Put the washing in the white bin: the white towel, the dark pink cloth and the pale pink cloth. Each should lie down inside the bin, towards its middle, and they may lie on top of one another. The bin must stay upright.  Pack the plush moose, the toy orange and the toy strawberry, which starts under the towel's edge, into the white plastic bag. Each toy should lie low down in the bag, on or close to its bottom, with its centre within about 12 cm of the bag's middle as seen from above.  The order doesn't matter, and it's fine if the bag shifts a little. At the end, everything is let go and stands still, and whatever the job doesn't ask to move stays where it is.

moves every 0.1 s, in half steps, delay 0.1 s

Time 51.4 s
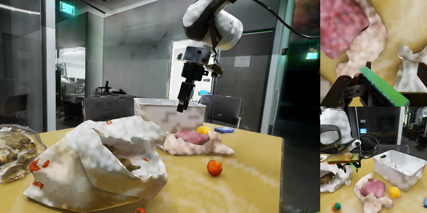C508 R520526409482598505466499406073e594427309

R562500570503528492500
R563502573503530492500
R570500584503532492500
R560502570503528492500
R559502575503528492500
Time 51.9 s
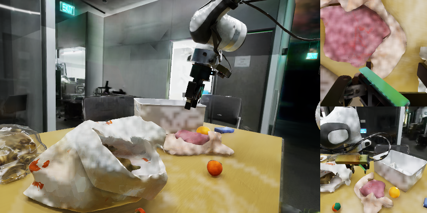C508 R529525419483598507454499411073e593427312

R561502579503530492500
R568500586503532492500
R559502573503526492500
R559504575503528492500
R563504578503530492500
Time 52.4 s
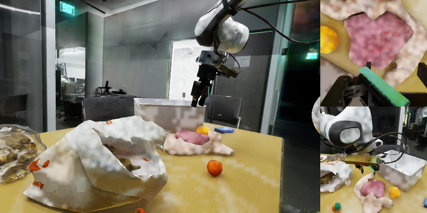C508 R539524432485598510441499419073e592426319

R568502586504532494500
R559502573502528495500
R561504574501528493500
R563504578501530493500
R570504584503532492500
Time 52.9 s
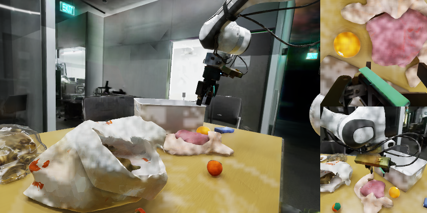C508 R548523444486598512430498429073e591427326

R560504570501526493500
R556522572501522493500
R552538574501518493500
R553548575501516493500
R546544563501514493500
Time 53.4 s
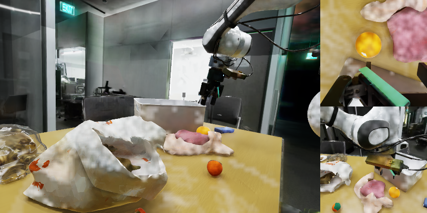C508 R556525456487598514422498437073e591427334

R534550551501510493500
R522550536503508492500
R515548526503506492500
R515544520503506492500
R513538516503506492500
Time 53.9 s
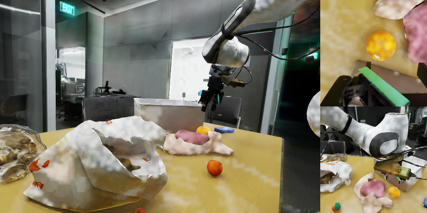C508 R559533462488598514421498439073e591429343

R514532514503506492500
R514528512503506492500
R513526510502506495500
R513526510502506495500
R513526510502506495500
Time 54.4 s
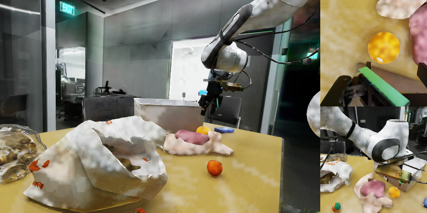C508 R559538464488598514421499439073e591430346

R512522508504506494500
R514516507504506494500
R513512505503506492500
R514508503501506493500
R513506501501506493500
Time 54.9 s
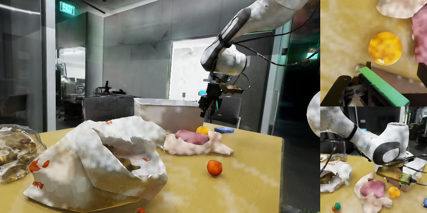C508 R559540465488598514421499439073e591431348

R512506502502506495500
R510506502502504495500
R507506501
R506506498
R506504498
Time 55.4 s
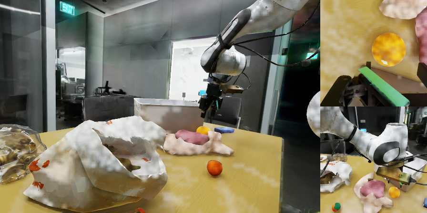C508 R560541465491598515419501441073e591431349

R503500497
R504498498
hold
hold
hold
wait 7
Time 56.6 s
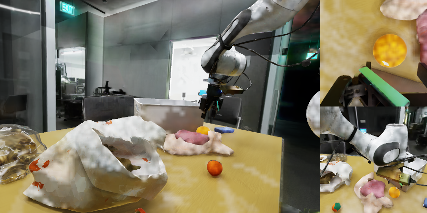C508 R561541465491598515419502441073e591431349

hold
hold
hold
R496530502500500500515
R493560505500500500515
R491582510500500500513
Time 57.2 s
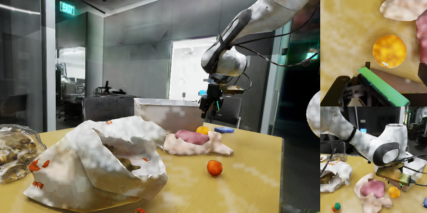C508 R561542465491598515419502441080e591431349

R490578513
R490574517
R489564520
R488556518
R489550515
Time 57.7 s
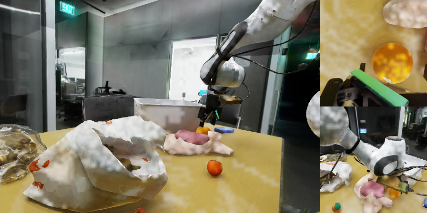C508 R561554465491598515420502440088e591433354

R489542515
R488536514
R488532514
R488530514
R488530514
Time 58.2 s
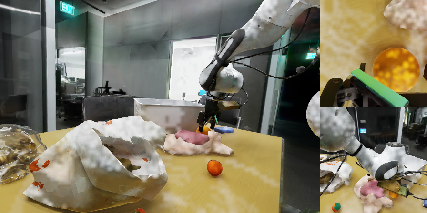C508 R560560466491598515420502440088e591435358

R488530514
R489526511
R489520511
R489514511
R489512511
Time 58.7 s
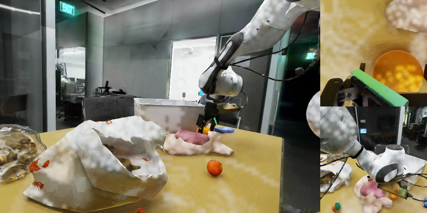C508 R560563466491598515420502440088e590436360

R491510510
R491510510
R492510512
R496508510
R500504511
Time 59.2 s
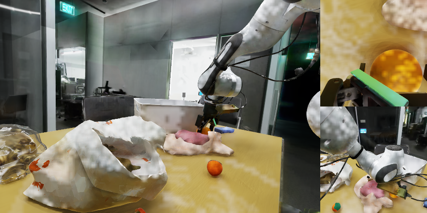C508 R559564466491598515419502441088e590437361

R501502508
R502498504
hold
hold
hold
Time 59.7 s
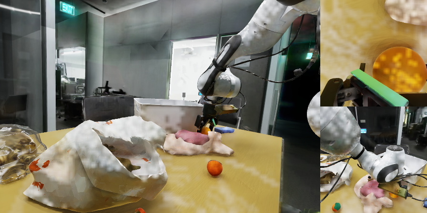C508 R559564468491598515419502441088e590437362

R501498497
R503498497
R503498497
R501498497
R500498496
R500498496
R500498496
R500498496
R500498496
R500498496
R500498496
R500498496
R500498496500500500460
R500498496500500500460
R500500496498500501460
R500500496498500501460
R501502497498500501460
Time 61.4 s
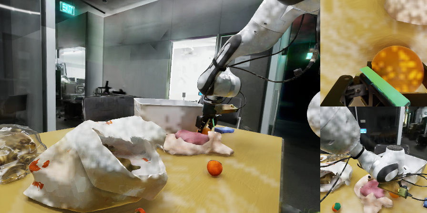C508 R559564468491598515419502441070e590437362

R501502497500500500460
R502502499500500500460
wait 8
R504452494500494500490
R509404485502486499490
R512360478503480501490
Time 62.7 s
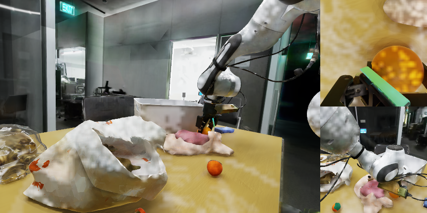C508 R559562467491599515420502440070e590436360

R513330473503478501490
R510322468502476504490
R507326465501476502490
R490342450502474504490
R475356435502474504490
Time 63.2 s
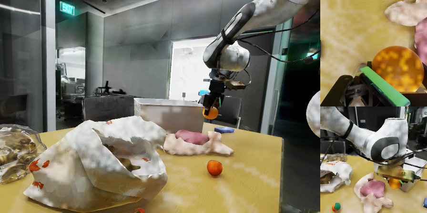C508 R563533462491598515428504431070e591429343

R458398424502476504490
R444436417502478504490
R436466414500480504490
R447488431500484504490
R448496433500486504490
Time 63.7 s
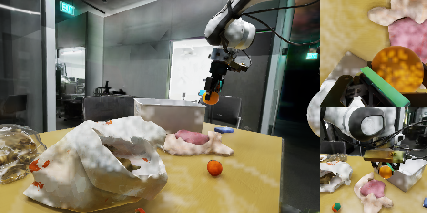C508 R556517449490598515436505423070e592427326

R447500431502484504490
R438500424502484504490
R446498438502486504490
R444496434502486506490
R444496432502486506490
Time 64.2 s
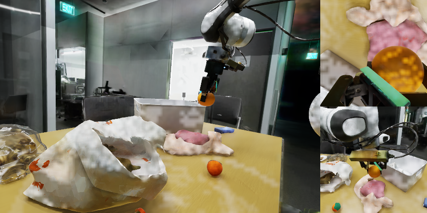C508 R548518436489599513442505418070e592427317

R437496427502484506490
R444496439504486505490
R443494437504486505490e518506456
R442494433504486505490e523508456
R435496427502486506490
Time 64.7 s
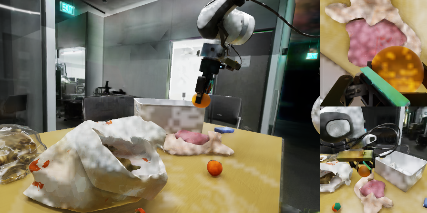C508 R539518424489599513449505414070e593427308

R445494441503490507490
R444494439503492507490
R441494436503490507490
R432496426504490505490
R440494438504492505490
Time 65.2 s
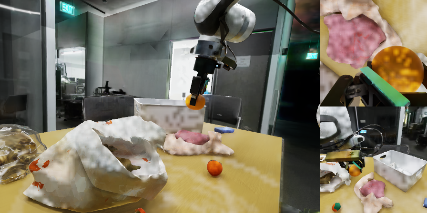C508 R531519412488599512456505410070e596429302

R439494437504490505490
R438494435503490507490
R431494427503488507490
R440494440502492506490
R439492437502490506490
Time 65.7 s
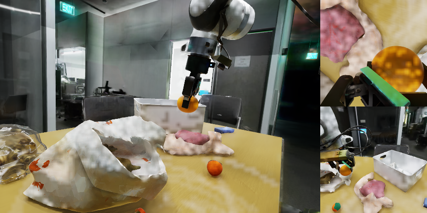C508 R522520399487598512463506407070e599430296

R436492434502490506490
R430494425500488506490
R439494437500490506490
R437494433500490506490
R437496431500490506490
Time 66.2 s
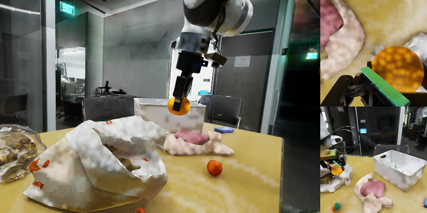C508 R513521387487598512470507405070e601432293

R429496423500488506490
R438496435502492506490
R437510437503492507490
R436524440505492511490e509498507
R431538438505492513490e507496512
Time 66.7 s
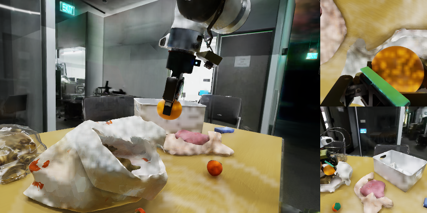C508 R505523375486598512476508403070e603433291

R440532449503494512490
R446548464504496514490
R452562479504496516490
R453580485505496517490
R459568485504496514490
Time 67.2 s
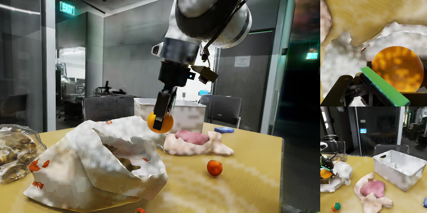C508 R499532368482597516479512403070e603432292

R460572488502496514490
R458574492502494516490
R456580494505494517490
R460570493502494516490
R455562497502496514490
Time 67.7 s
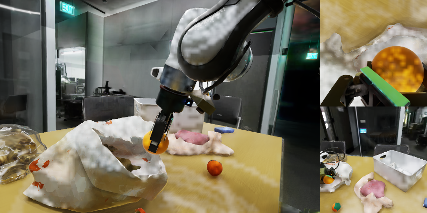C508 R497546368476595519480515403070e598430298

R451550501502496514490
R448542504502496514490
R449536508502498514490
R454528508501498513490
R457522507502498510490
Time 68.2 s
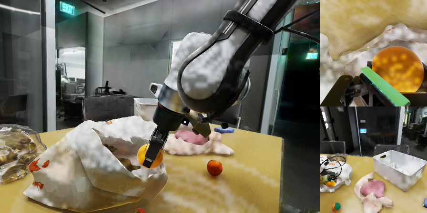C508 R494556369470593521482516403070e590428308

R460518504502498510490
R460514504502498510490
R461512501500498511490
R462512503499498509490
R466508501499500509490
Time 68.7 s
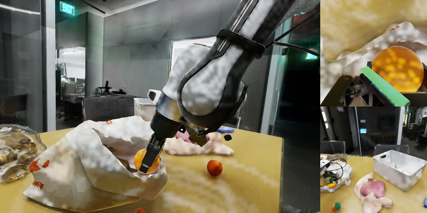C508 R491561370467592522482517403070e584428314

R468504500499500509490
R467498499499500507490
R469494498499500507490
R471494497499500507490
R472494496499500507490
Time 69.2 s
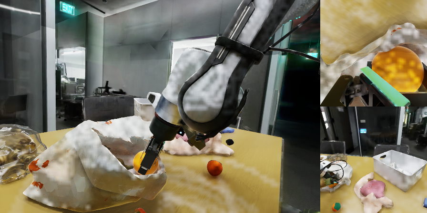C508 R491562371466591523482517403070e582428316

R474496496
R480496498
R485496500
R492498501
hold
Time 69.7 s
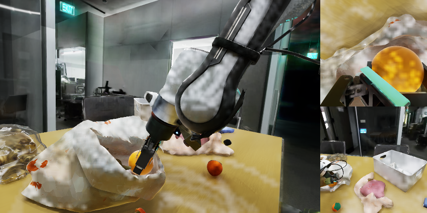C508 R487562370463590522481516403070e581428318

hold
R503498501
R504498500
R504498500
R504498500
R504498500
R504498500
R504498500
R504498500
R504498500
R504498500
R504500500
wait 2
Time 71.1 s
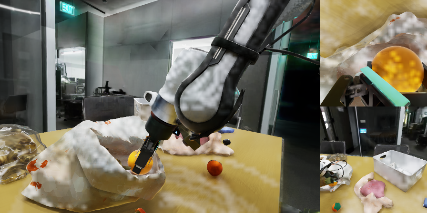C508 R487562370463590522481516403070e581428318

hold
hold
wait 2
R500500500499500498514
R498500501499500498514
R500500500499500498514
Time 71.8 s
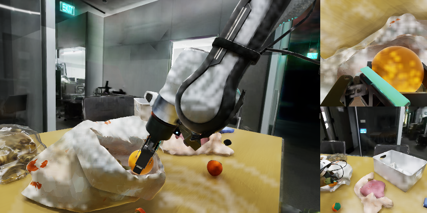C508 R487562370463590522482516403073e581428318

R500500500499500498508
hold
hold
hold
hold
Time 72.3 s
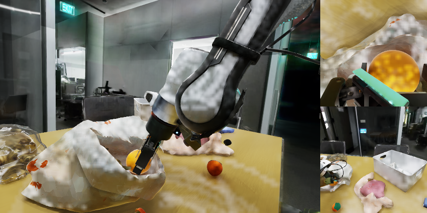C508 R487562370464590522482516403084e581428318

hold
R496498500
R496498500
R514462492494500496500
R534424484489502489500
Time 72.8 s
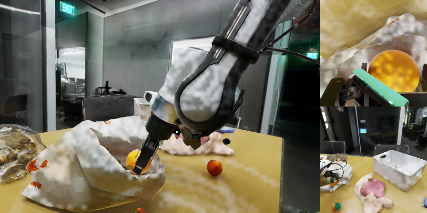C508 R488562370465591522482516403084e583428316

R554390478485502485500e627506384
R565362473485502485500
R587368481486502482500
R610390489484502478500
R616430504486502476500
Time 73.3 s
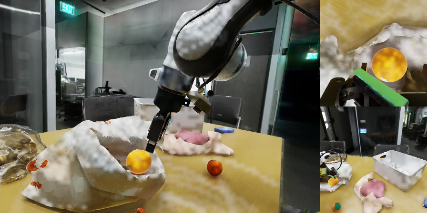C508 R498544368478597513479509403084e598429301

R612460514486500476500
R601480523487500475500
R596492532487500473500
R593494535486500471500
R588496535486500471500
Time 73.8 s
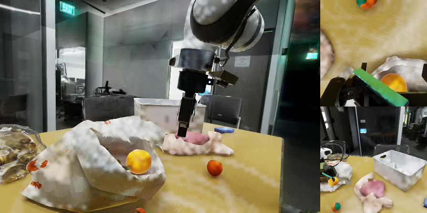C508 R518535369495600506476504403084e608434290

R588502535487498473500
R586508534488498477500
R578514532490498480500
R556514524490496487500
R538528519492494492500
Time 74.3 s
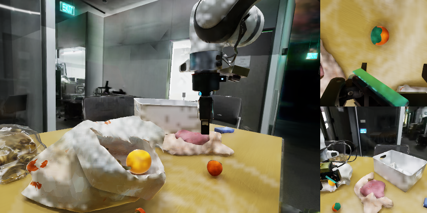C508 R534535374510599500474502404084e605433290

R524538512494494496500
R519546509495494498500
R517548510496494500500
R512546514498492501500
R509542516499492503500
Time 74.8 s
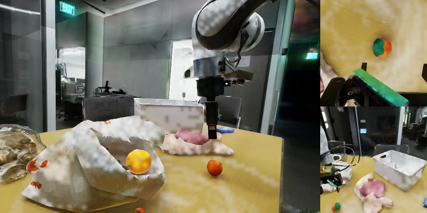C508 R540539374515599496473500404084e604433291

R507540517500492504500
R507538517502494504500
R507538517502494504500
R507536517502494504500
R502530516500494504500
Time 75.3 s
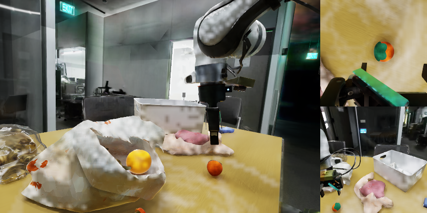C508 R542542375515599496473501404084e604433291

R500524515500492504500
R500520515500492504500
R498520516500494504500
R497520514499494503500
R498518512
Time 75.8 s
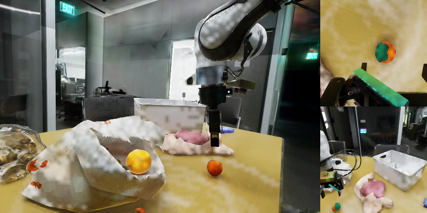C508 R542544375514599497474501404084e604432291

R499512509
R500506504
hold
hold
R500496500
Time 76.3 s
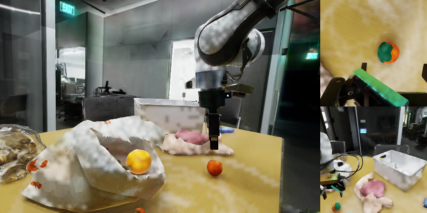C508 R542546377514599496476499403084e602431294

R500496500
R498496501
R498496501
R498496501
R499496498
R499496498
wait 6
R505530496500500500486
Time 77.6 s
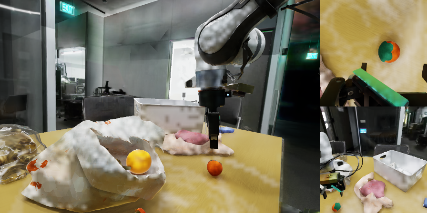C508 R542546377513599497476500403084e602431294

R509556496500500500486
R514574496500500500489
R510568498
R508564499
R505556502
